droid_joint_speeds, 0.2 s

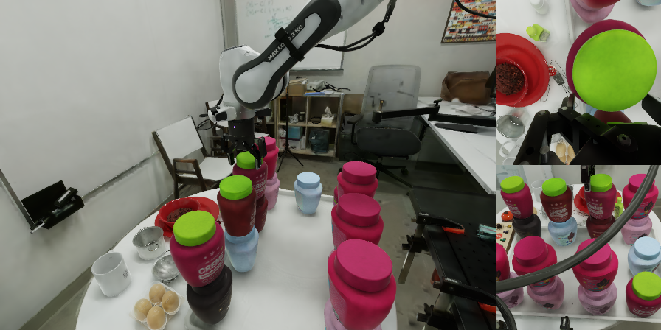R joints -21 41 9 -92 -10 132 -87, 674 -155 282, -1 0 -100, -99 16 1, 83. Camera 444 474 638, 29 -84 -46, -95 -30 -6

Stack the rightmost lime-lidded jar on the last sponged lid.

[0.00, 0.00, 0.00, 0.01, 0.00, 0.00, 0.00, 0.00]
